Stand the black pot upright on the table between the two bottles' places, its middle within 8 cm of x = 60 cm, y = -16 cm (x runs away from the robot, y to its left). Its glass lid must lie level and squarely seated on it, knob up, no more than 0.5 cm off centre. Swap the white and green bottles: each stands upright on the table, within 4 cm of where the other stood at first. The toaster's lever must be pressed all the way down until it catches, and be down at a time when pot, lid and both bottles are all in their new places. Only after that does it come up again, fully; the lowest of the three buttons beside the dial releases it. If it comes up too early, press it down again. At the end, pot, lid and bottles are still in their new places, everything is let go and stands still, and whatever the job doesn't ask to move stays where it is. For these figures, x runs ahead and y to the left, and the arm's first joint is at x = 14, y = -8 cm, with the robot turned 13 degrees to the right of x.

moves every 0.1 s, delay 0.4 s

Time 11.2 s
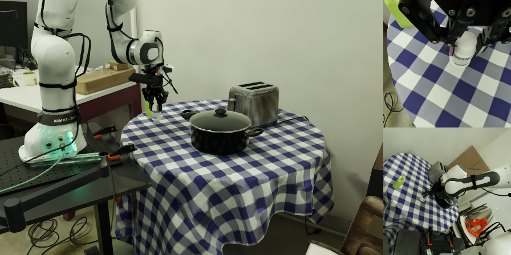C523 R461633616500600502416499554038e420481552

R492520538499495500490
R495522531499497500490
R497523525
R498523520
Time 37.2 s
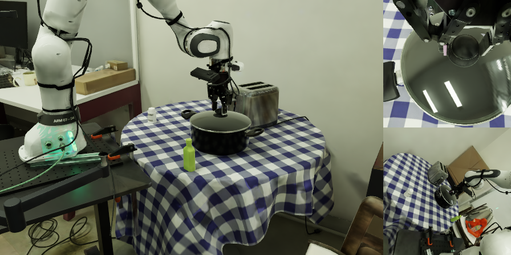C523 R529621573500600501444499583052e436488541

hold
hold
hold
hold
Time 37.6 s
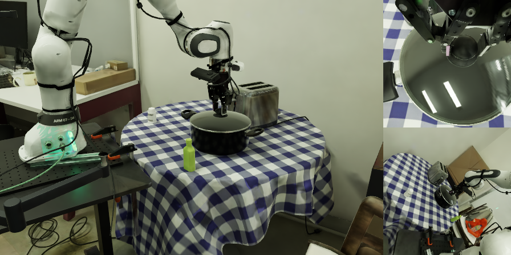C523 R529620573500600501445499583048e436487541

R499486500
R499474500
R499461500
R499448500
R499452499
R500462497
R500475496
R500484495
R500488495
R501489496
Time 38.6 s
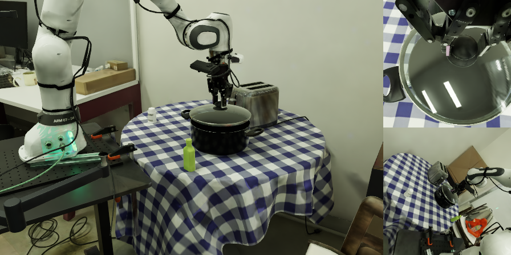C523 R529612574501600501444500583048e433485541

R502490497
R503492499
R503496500
R502499501
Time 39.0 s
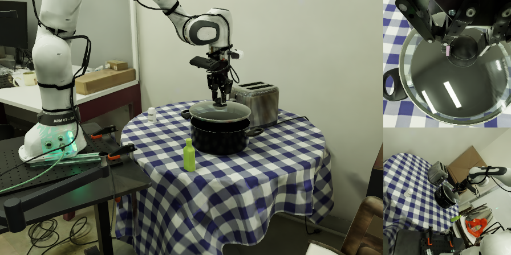C523 R529609574500600501444500583048e431483540

R501502501
R500503501
R500503502
R501503502
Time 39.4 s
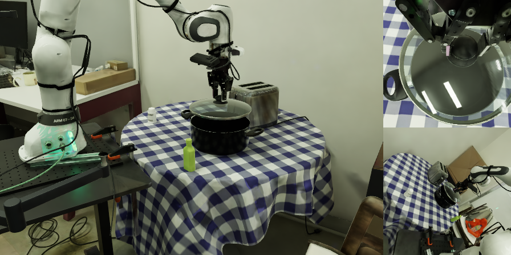C523 R529607573501600500445500583048e429483539

R501503502
R501503501
R501503501
R501502500
R501502501
hold
R502500501
R502499501
